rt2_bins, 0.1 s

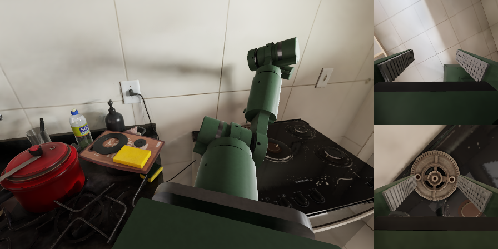R -101 -1018 44, -4 -17 -99, -97 24 0, 83. L 444 436 3, 28 0 -96, 1 -100 1, 85. Base. Head -76 31. Camera 66 -52 595, 21 -82 -53, -97 -25 1

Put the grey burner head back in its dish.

0 129 128 128 128 128 128 0 128 128 128 128 128 128 0 128 128 128 128 128
